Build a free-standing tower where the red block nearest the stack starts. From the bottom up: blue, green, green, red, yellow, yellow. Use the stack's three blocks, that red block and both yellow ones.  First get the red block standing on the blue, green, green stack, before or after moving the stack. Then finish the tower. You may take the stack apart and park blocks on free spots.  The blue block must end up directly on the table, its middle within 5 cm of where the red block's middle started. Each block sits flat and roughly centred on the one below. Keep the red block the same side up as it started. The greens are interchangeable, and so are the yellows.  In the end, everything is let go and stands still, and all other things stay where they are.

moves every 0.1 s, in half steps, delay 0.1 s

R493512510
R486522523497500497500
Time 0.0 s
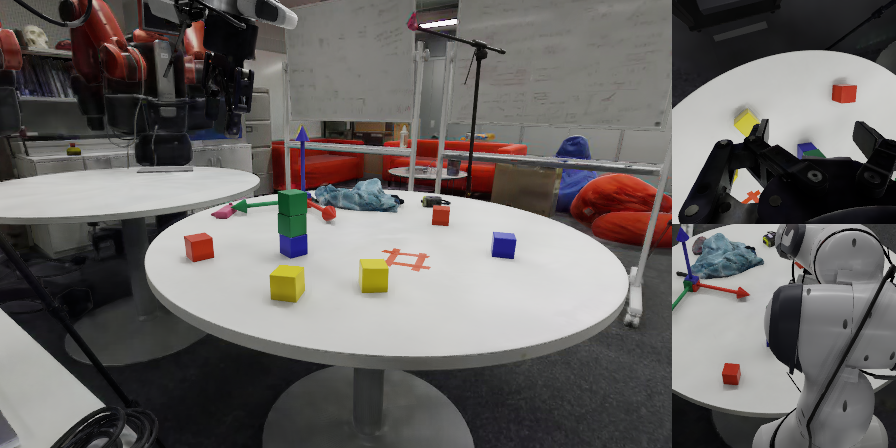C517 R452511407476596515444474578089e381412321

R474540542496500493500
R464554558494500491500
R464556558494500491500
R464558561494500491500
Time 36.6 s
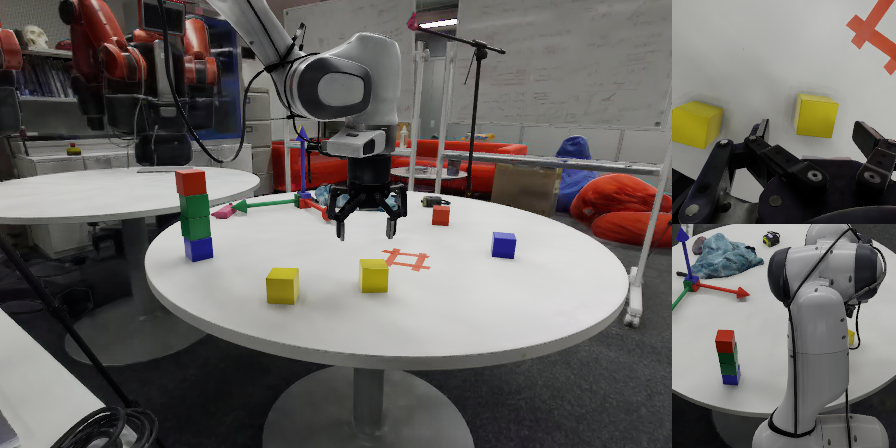C517 R514562417499600507599500516088e424436367

R520502494486504497500
R521502496486504497500
R516498496487504499500
R511494497489502500500
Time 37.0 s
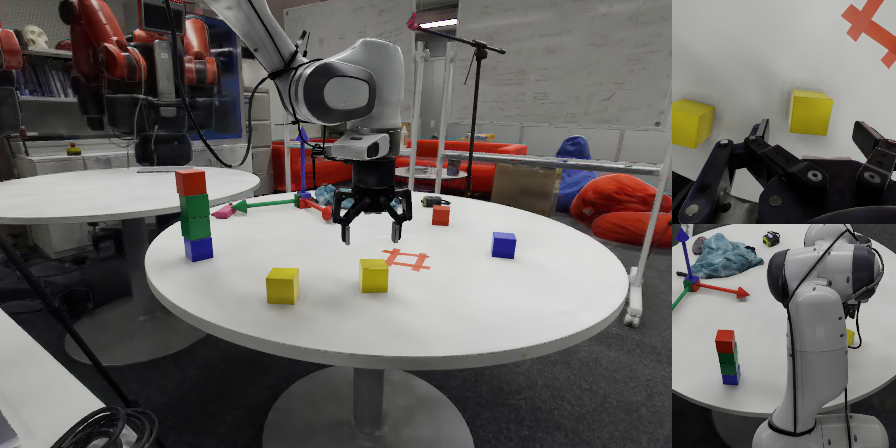C517 R516564417500600504599500514088e425438369

R507492499492502500500
R506490497492500500500
R504488499492500500500
R504488499492500500500
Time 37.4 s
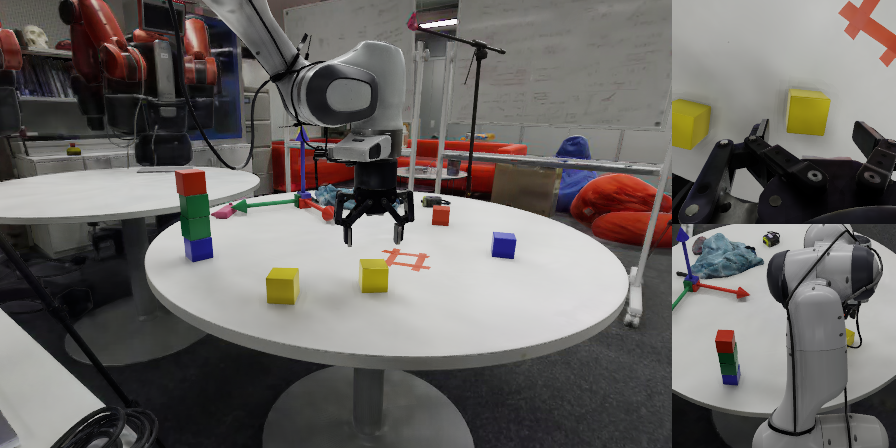C517 R517564416500600503599500514088e425439370

R503490500494502500500
R501494501
hold
hold
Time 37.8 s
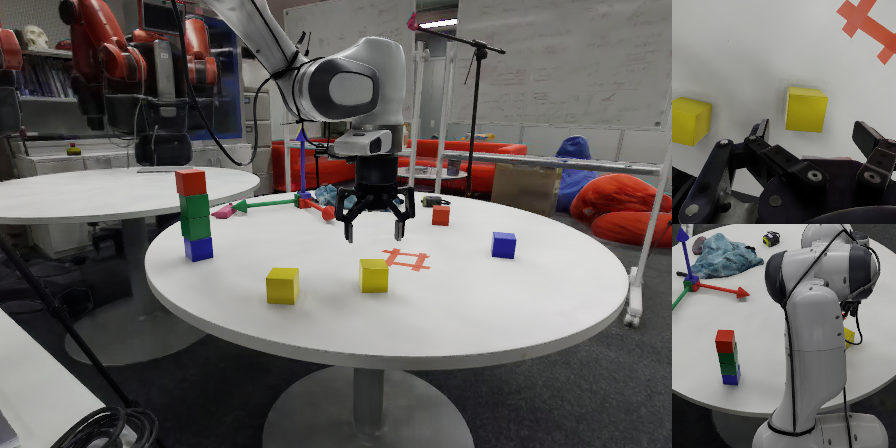C517 R518562417500600500599500513088e425439370

hold
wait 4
R500518500
R500538500500502500500
R500552500500504500500
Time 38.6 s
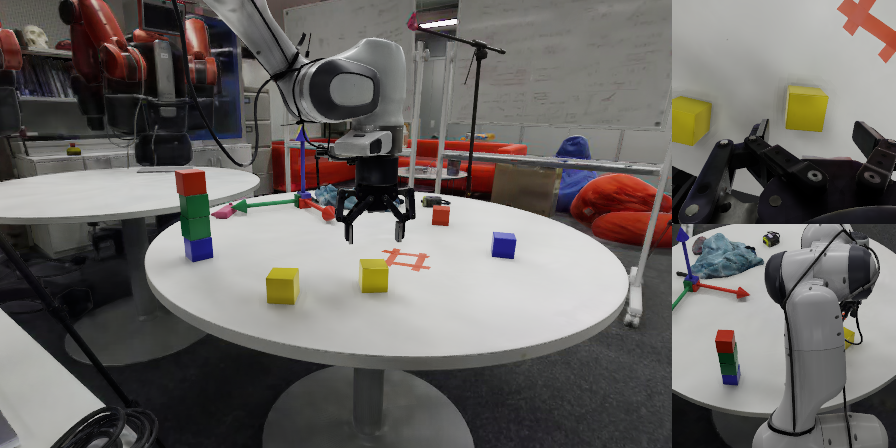C517 R518563416500600500599500513088e425439371

R501558501
R506554506503506497500
R507546510506506497500
R507534516506506497500
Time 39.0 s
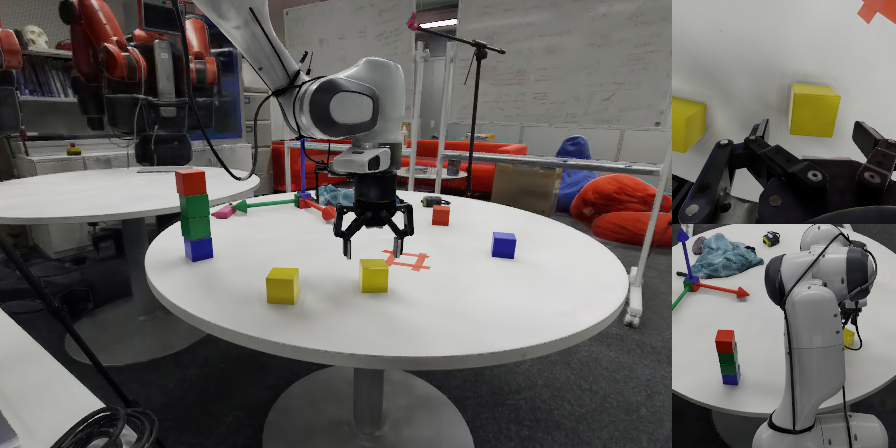C517 R517571414499600497599501512088e427442373

R507526516507504499500
R506522517508504497500
R507522516508504497500
R506524514508504497500
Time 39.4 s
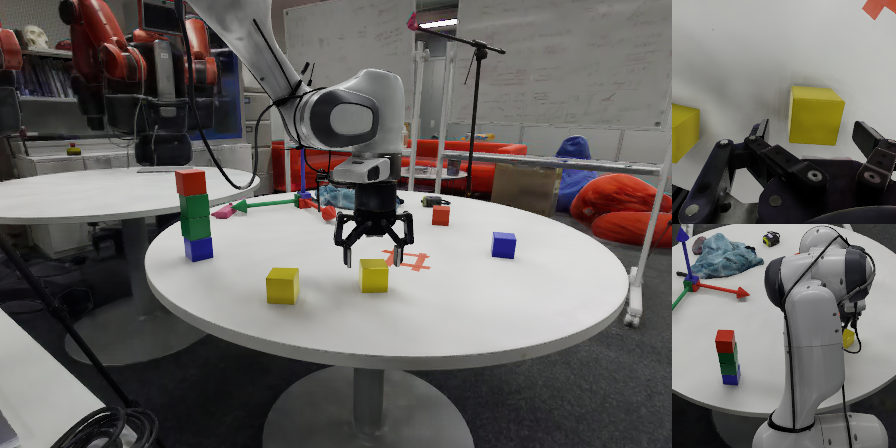C517 R517575414499600496599501511088e428445374

R504524513508504497500
R504520513508504497500
R504514513507504499500
R504508513508504500500
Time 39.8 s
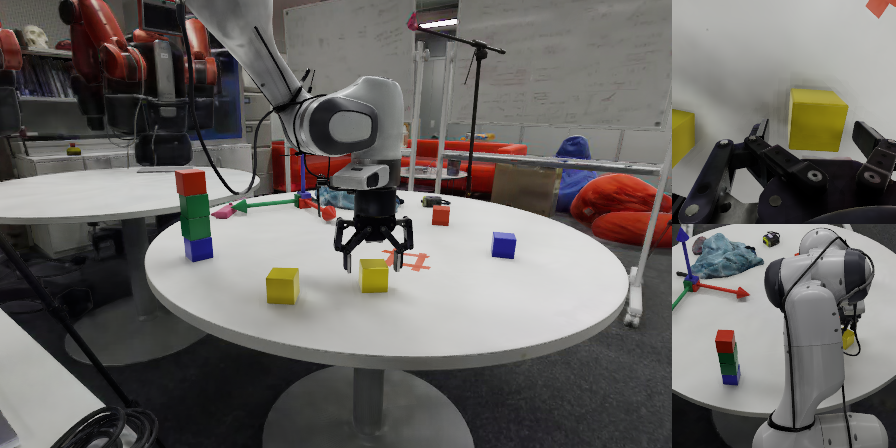C517 R517577414500600496599501510088e428446375

R506504514508504500500
R504504513508502500500
R504504513508502500500
R504504510507502499500
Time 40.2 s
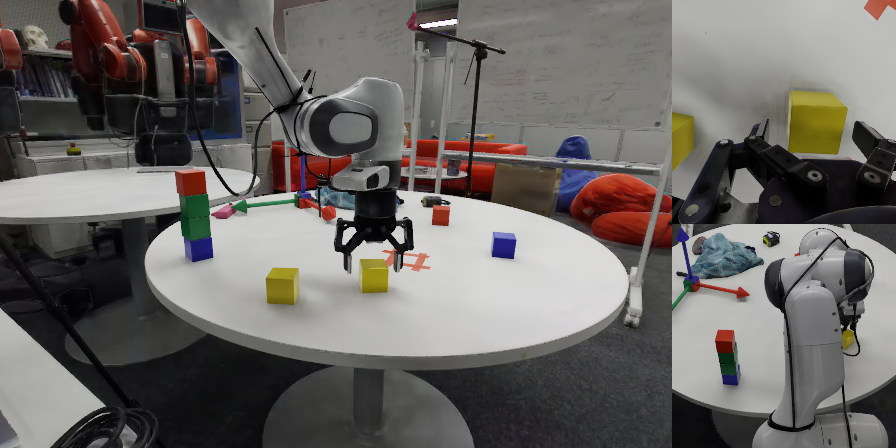C517 R517577415499600497600501509088e429446375

R503504506
R503504503
R500502500
hold
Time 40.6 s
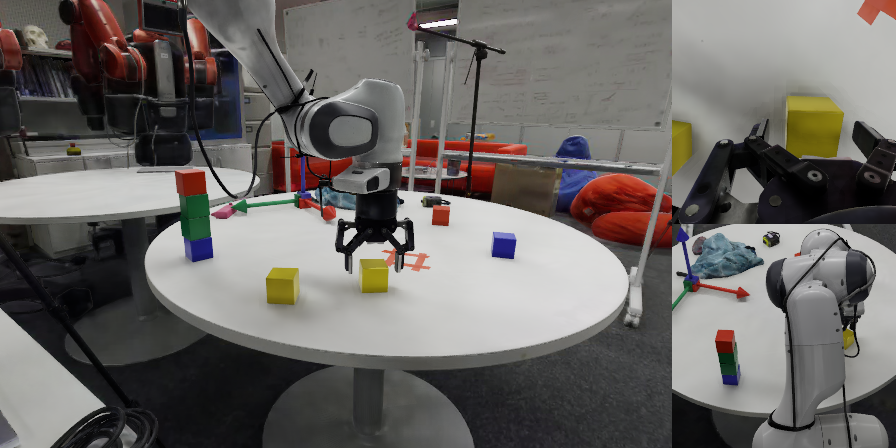C517 R518578416500600500600500508088e429447375

hold
hold
hold
hold
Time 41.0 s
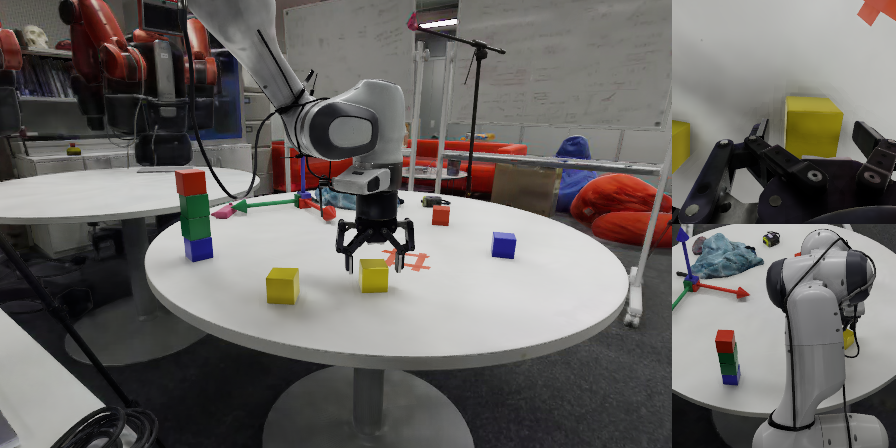C517 R518578416500600500600500508088e429447375

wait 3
R496498499500500500460
R496498499500500500460
R497498500500500500460
R497498500500500500460
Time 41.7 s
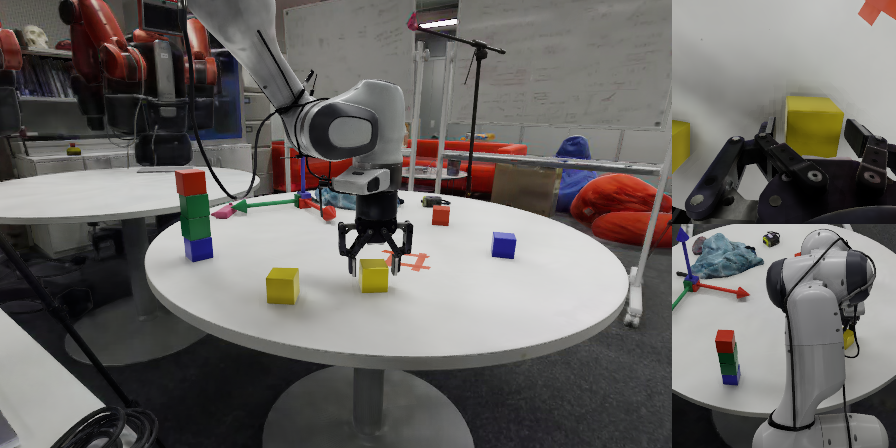C517 R518578416500600500600500508070e429447375

R497498500500500500460
R497498500500500500460
R497498500500500500460
R497498500500500500460
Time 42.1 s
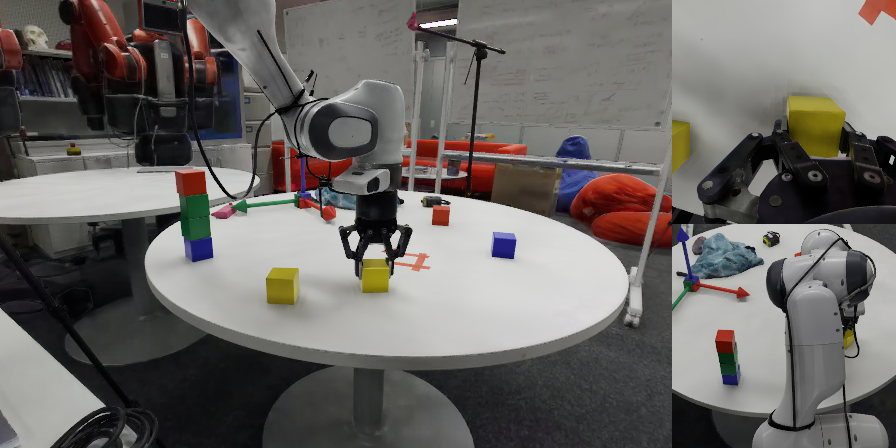C517 R518578416500600500600500508050e429447375

R497498500500500500460
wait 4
R499478501
R500458500
R487420504500498500490
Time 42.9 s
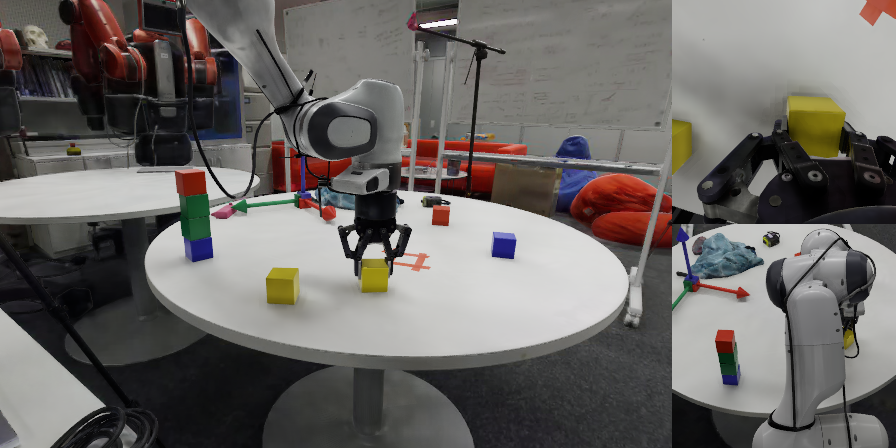C517 R518578416500600500600500509050e428445374

R473388507499494501490
R433382515497488503490
R401384522494482503490
R388408521493480501490
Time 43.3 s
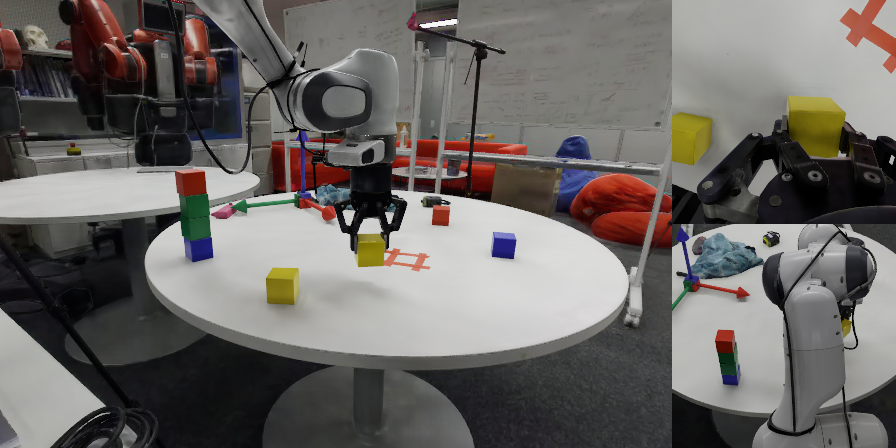C517 R514564420501600503599499512050e423439372

R392428516493482501490
R404440508493486501490
R434458495492492500490
R439458495492492500490
